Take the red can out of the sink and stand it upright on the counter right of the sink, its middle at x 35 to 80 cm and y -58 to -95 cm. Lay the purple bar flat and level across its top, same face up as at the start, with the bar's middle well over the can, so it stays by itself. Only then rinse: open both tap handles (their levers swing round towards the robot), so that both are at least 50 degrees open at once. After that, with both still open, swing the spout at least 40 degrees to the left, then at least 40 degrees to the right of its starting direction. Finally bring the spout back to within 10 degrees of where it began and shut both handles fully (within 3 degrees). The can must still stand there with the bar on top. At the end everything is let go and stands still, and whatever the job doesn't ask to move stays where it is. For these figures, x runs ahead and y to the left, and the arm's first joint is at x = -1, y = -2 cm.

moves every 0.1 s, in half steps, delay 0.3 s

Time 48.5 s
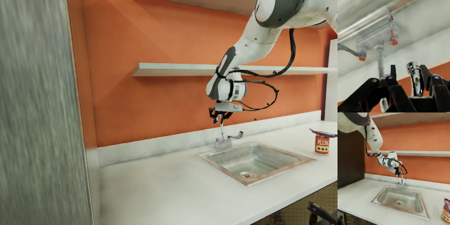C507 R573550500492587549401489503037e588447364

R602500497507462469500
R592498510507462469500
R580496518505462471500
R569496529505460471500
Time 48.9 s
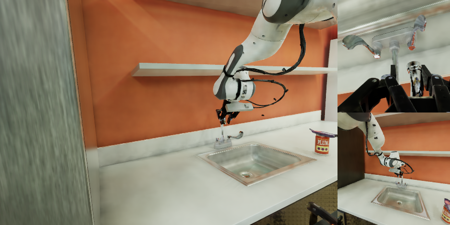C507 R584551497494587548401501486037e593445363

R563498543504460473500
R557500556503460471500
R554502567503460471500
R547504576501462473500
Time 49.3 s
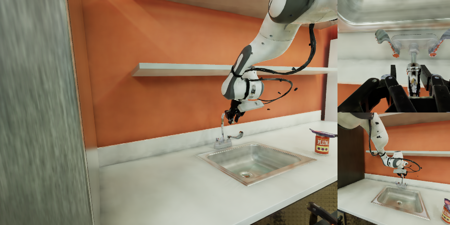C507 R596550499498587549406515469037e598445364

R539504583502462476500
R526506567501472483500
R514506550500482490500
R497506526501490496500
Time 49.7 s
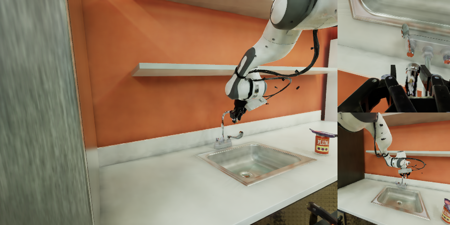C507 R604550505500587550416527454037e602449368

R485506509500496497500
R478504495
R472504487500500500500
R467504474501508506500
